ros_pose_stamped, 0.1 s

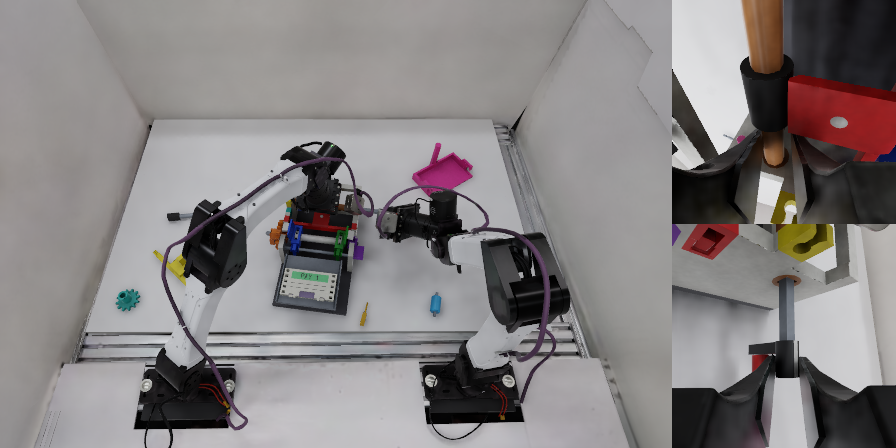R 394 -148 83, 51 77 -38, 70 -12 71, 18. L 426 49 86, 28 -9 -95, -94 15 -30, 24. Camera -170 -14 946, 53 -1 -85, -1 -100 0
right_pose: {position: {x: 0.3935, y: -0.1477, z: 0.0831}, orientation: {x: -0.499, y: -0.664, z: -0.556, w: 0.033}}
right_gripper: {position: 0.0178}
left_pose: {position: {x: 0.4260, y: 0.0487, z: 0.0860}, orientation: {x: -0.639, y: 0.754, z: -0.128, w: 0.081}}
left_gripper: {position: 0.0242}

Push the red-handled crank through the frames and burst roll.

right_pose: {position: {x: 0.3957, y: -0.1398, z: 0.0843}, orientation: {x: -0.500, y: -0.665, z: -0.553, w: 0.030}}
right_gripper: {position: 0.0000}
left_pose: {position: {x: 0.4261, y: 0.0485, z: 0.0858}, orientation: {x: -0.639, y: 0.754, z: -0.128, w: 0.080}}
left_gripper: {position: 0.0232}
